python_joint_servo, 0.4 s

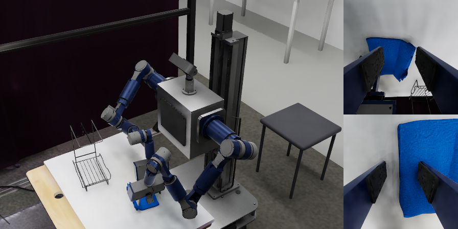R joints -33 114 23 -73 47 101 6, 312 94 27, 3 17 -98, 97 -23 -1, 45. L joints -120 -99 121 -123 -40 135 -150, 405 163 86, -4 -37 -93, 99 -10 0, 46. Torso joints 277. Base. Head 0 48. Camera 983 1292 1402, -45 -69 -56, -84 54 0
right.servo_j([-0.571, 1.994, 0.395, -1.279, 0.825, 1.768, 0.103])
right.gripper.move(0.045)
left.servo_j([-2.086, -1.736, 2.109, -2.153, -0.703, 2.360, -2.610])
left.gripper.move(0.046)
torso.move(0.277)
base.move(0.000, 0.000, 0.000)
head.move(0.000, 0.837)

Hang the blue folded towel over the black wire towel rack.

right.servo_j([-0.584, 1.991, 0.383, -1.276, 0.815, 1.753, 0.102])
right.gripper.move(0.046)
head.move(0.000, 0.835)
